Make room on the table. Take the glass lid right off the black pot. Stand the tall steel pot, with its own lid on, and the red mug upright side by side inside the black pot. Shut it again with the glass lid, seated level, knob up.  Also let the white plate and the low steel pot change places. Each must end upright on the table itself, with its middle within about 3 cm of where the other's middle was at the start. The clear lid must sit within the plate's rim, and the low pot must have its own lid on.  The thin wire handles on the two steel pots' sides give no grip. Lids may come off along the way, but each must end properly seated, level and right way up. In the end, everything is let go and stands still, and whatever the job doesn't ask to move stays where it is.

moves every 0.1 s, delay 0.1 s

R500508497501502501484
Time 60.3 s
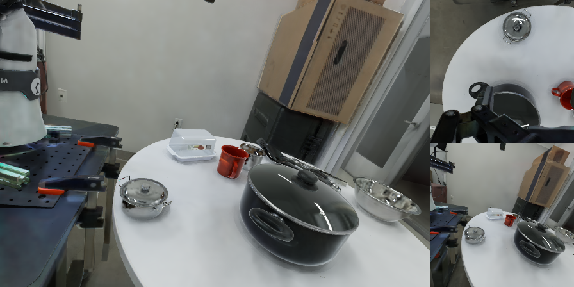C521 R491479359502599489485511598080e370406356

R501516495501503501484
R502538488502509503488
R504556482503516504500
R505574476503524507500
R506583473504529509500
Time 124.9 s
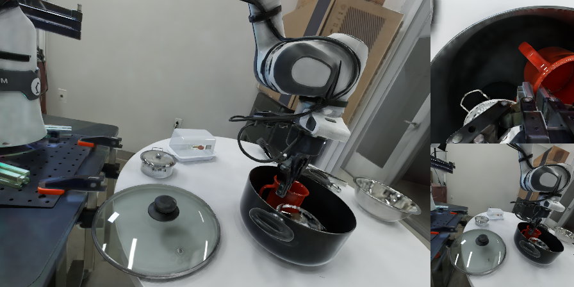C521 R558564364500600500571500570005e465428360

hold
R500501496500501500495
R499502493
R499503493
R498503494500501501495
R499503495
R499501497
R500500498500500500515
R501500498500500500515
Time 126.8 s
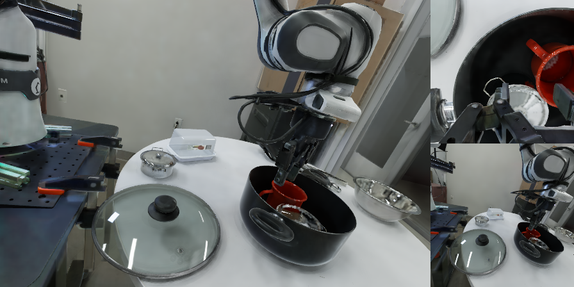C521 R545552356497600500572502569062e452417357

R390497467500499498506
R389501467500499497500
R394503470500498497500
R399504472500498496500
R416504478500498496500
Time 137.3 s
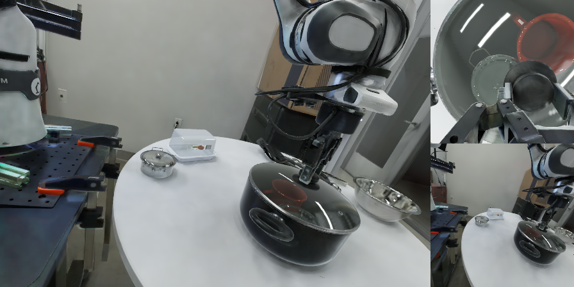C521 R566547358500600500571500570044e461424357

R498499500
R498499500
R498499500
R498499500
R498499500
R498499500
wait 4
R500499500500500500521
R500498500500500500521
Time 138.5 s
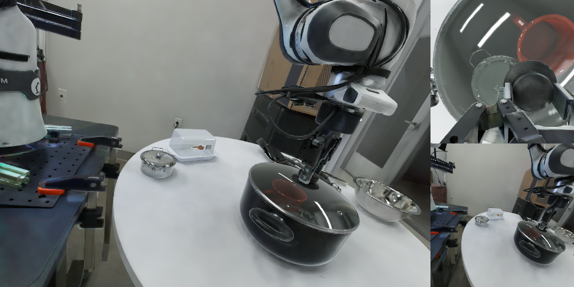C521 R565547358500600500571500570047e461424357

R499498500500500500521
R498500500500500501514
R496496500500500501505
R496489500
R494484506500498501516
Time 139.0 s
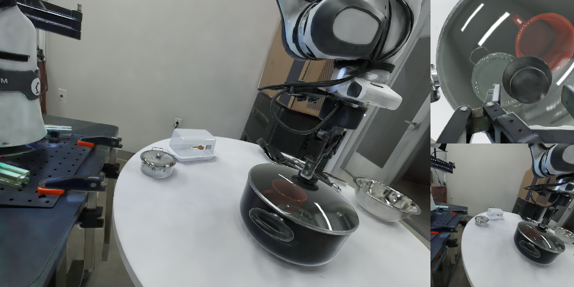C521 R566544358500600500571500570065e460422357

R492480512500496501516
R482487534501488501513
R473495553502481501500
R461506571502471503500
R453512580502464503500
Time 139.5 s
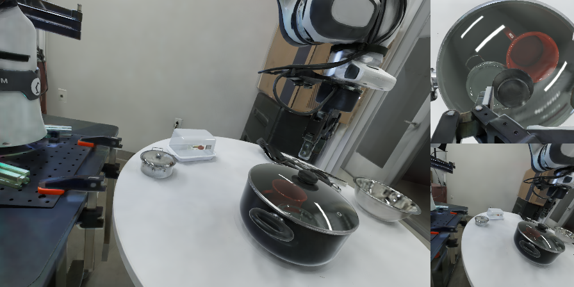C521 R560539374498600500557501582081e456419361

R451515583502457504500
R451516582503453503500
R453517579503450503500
R454517578502449503500
R456518577502449503500
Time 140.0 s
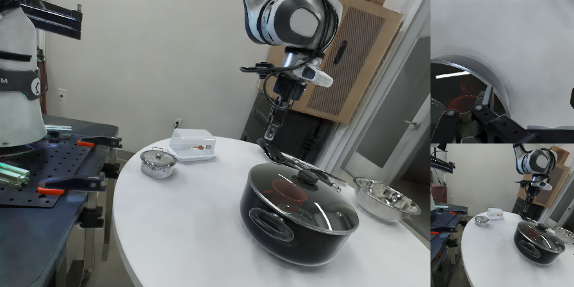C521 R543543407492600499503502600081e453417368

R457518579501450504500
R458521579501453504500
R460523580501456505500
R466525571501464504500
R473525563501471504500
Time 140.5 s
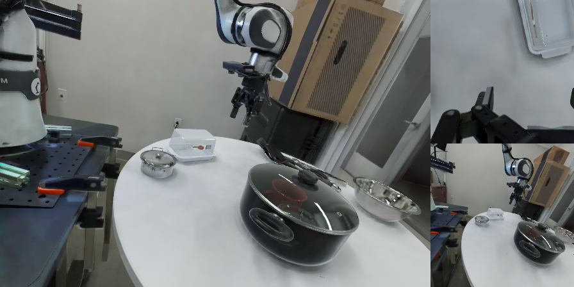C521 R525548436490599492451502587081e454420376

R486529543501481503500
R495534528502487503500
R501536514502492502500
R505536507503495502500
R506528506503496501500
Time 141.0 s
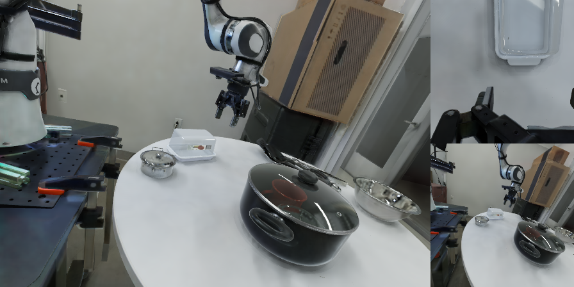C521 R521556444489599489442503581081e457424381

R506519508504497500500
R506512509504497500500
R505508509504497500500
R505507508503497500500
R504508508503497500500
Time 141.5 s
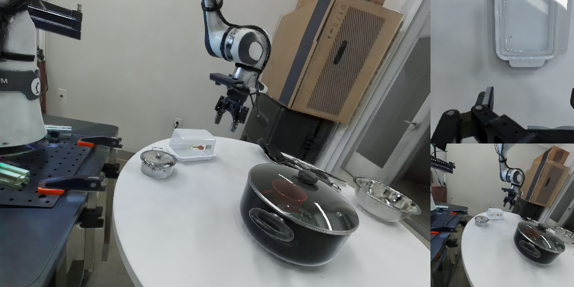C521 R522559444488599489441502581081e459426382

R503508507503497500500
R502507505502498500500
R501504503
hold
hold
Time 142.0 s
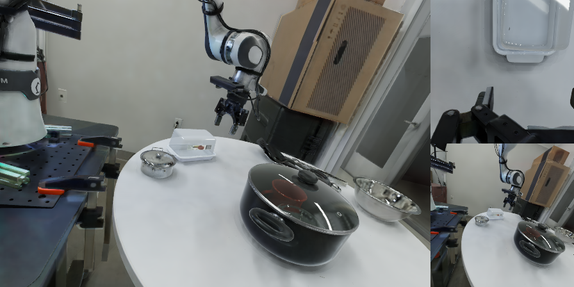C521 R523562446489599491439500579081e461428382

R500498500
R499498500
R498498499
R498499499
R499499499
R499499498
R499499498
R499499498
R498507498
R497516498
R496533498
R495550498
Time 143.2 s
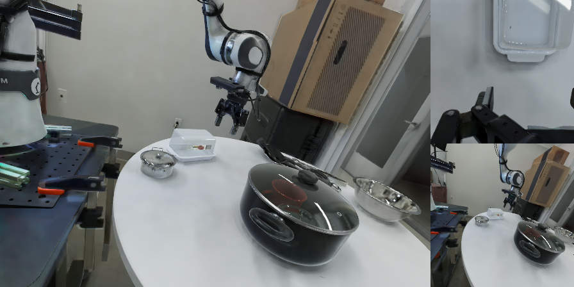C521 R523565445489599491439500579081e462430383

R495555498
R495553499
R497542500
R499530501
R497519499
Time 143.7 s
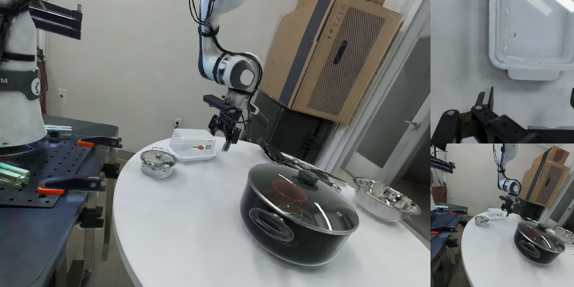C521 R520581443487599491438499578081e466436385

R495511497
R492507495
R489505493
R490503494
R492501495
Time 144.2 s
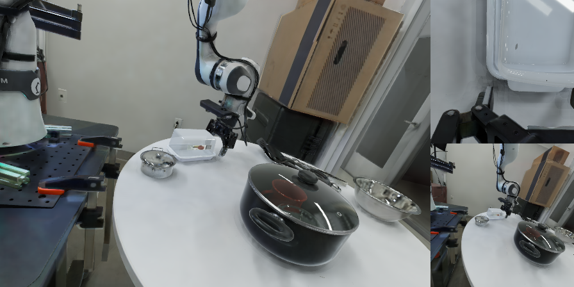C521 R518584442488599491438499578081e467438386

R494499496500502499460
R496498496500502498460
R496498496500501499460
R497498497500501499460
R501491498500503500460
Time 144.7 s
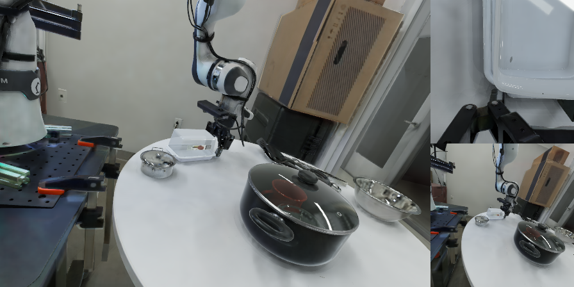C521 R517584442489599491439500579056e466437385

R504484500500506500460
R519480506500520500460
R531478511500533501460
R540483516501544502490
R545488519501549503490
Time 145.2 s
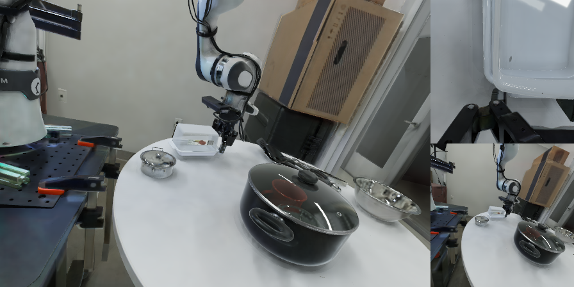C521 R524577442490599495463501593056e466435385

R547496521501552504490
R547503524501553504490
R546511527501547504490
R544517527501542504490
R531524524501528505490
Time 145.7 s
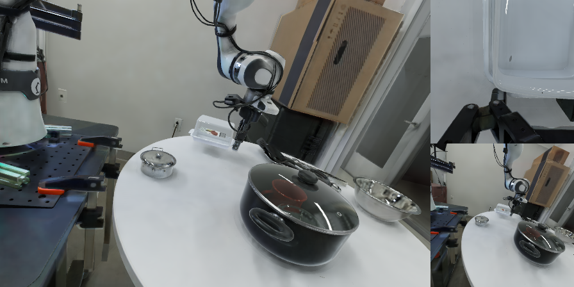C521 R542574446490599503529500596056e468441387

R519529519501516505490
R509526516501508505490
R504519513501504504490
R502512512501502504490
R502507511501501503490
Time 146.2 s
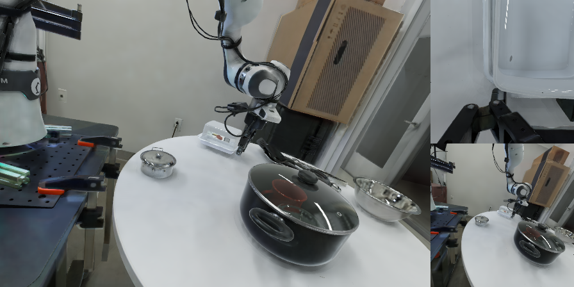C521 R545579448490599504538500593056e471447390

R502506511501501503490
R501506510501501504490
R502506509501500503490
R505504507
R506501505
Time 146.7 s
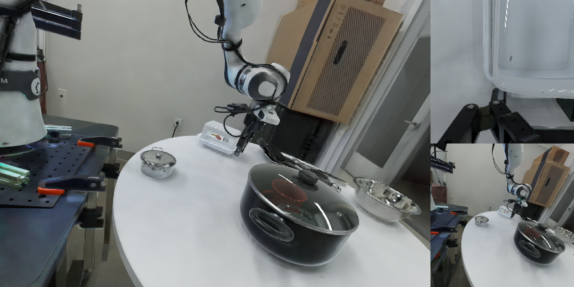C521 R545581450487599504539501592056e471449391

R505499502
R503497500
R501497499
R499498499
R498499499
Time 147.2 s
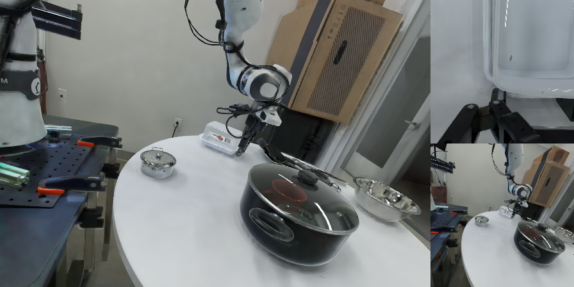C521 R546581451487599505538501592056e472451391

R498499499
R498499499
R498499499
R498499499
R498499499
R498499499
R498502499
R498505499
R498507499
R498508499
R499507499
R500506500
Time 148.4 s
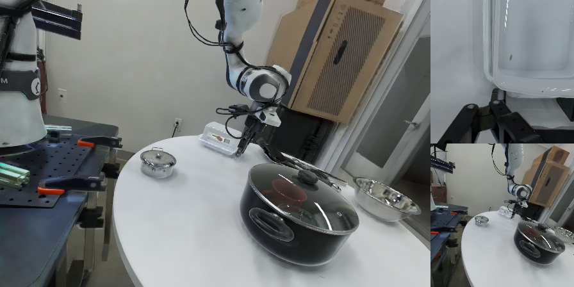C521 R545582451486599505538501592056e472451392

R501504500501501499526
R502503500501501499526
R502503500501501499526
R502503500501500499519
R510500497501500499510
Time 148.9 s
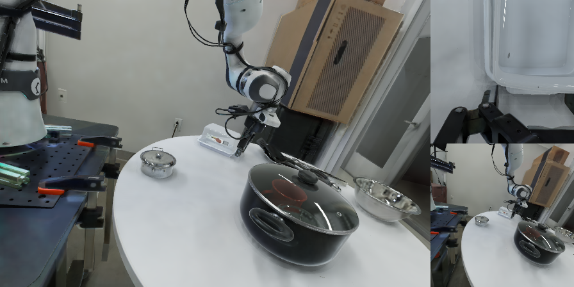C521 R545582451486599505538501592080e472451391

R517497494
R518479494
R517461496
R505440494500505501484
R494422491500510502484
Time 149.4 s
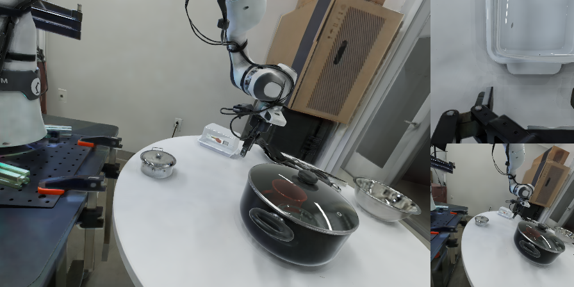C521 R551576448488599506539499592078e471447389

R471427473500516503488
R450438454500521503500
R430460435499527504500
R420476424500530504500
R414485419500534503500
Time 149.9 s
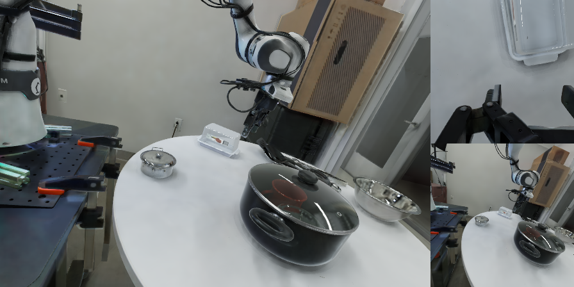C521 R540556436486598512561499580066e460428381

R412487418500536502500
R412486419500537502500
R414484421501537501500
R416483423501536500500
R418482423500535500500
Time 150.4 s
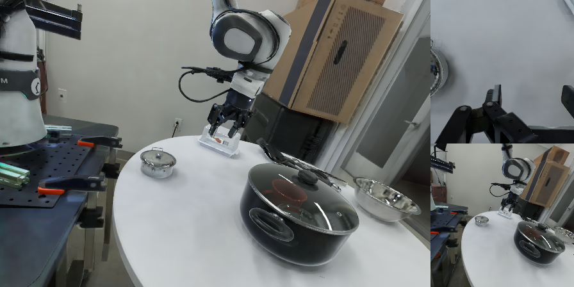C521 R510555404489597522591501541066e438409369

R419483424500532499500
R422484425500529499500
R430487433500523498500
R439489441500518497500
R457499460500511497500
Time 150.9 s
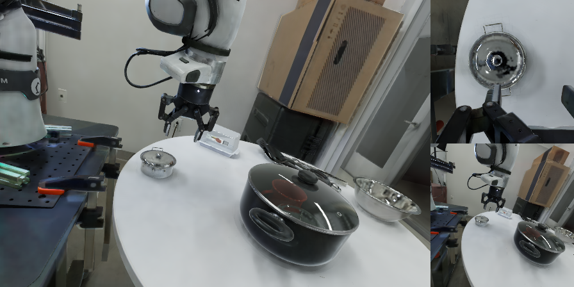C521 R486553380495597526599503510066e420401363

R473508475500506497500
R487516488500503497500
R496522495
R501518499
R502514500
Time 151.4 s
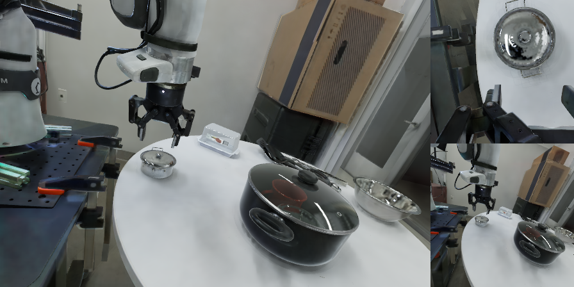C521 R478558373499596527600500503066e415400362

R505508501
R508503501
R509500502
R509500502
R507500502
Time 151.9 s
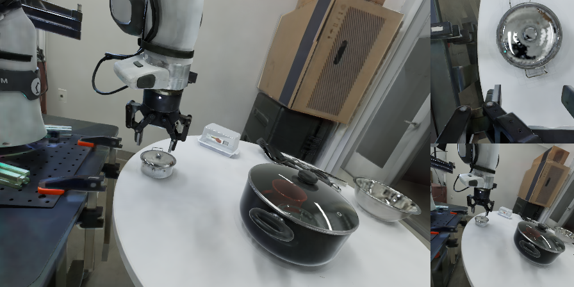C521 R478559373499597526600500504066e418401362

R504501501
R502502500
hold
hold
hold
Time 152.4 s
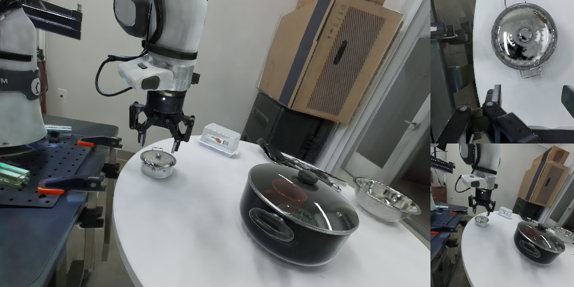C521 R479560374499597526600500504066e420401362

hold
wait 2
R500505500
R499511500
R499527500
R499542501
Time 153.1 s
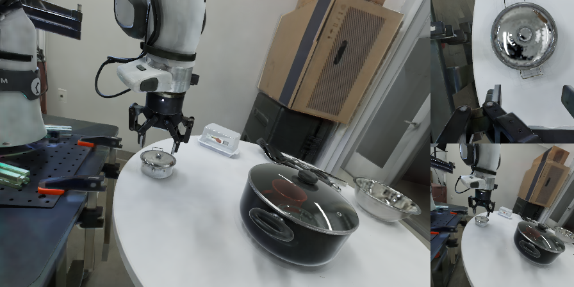C521 R479561373500596527600499504066e424403363

R499550502
R500554503499498503500
R501549504499498503500
R503542505
R504531510
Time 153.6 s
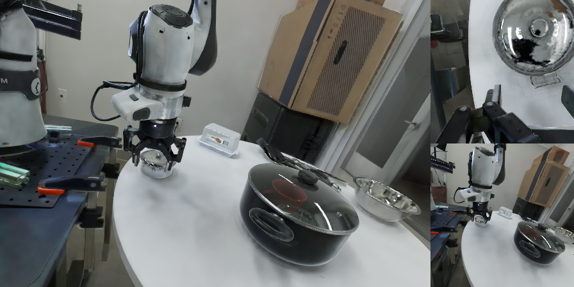C521 R477578375499597526600500505066e443410366

R505522515
R505514519
R505508522
R509505526500502499500
R513504530499503499500
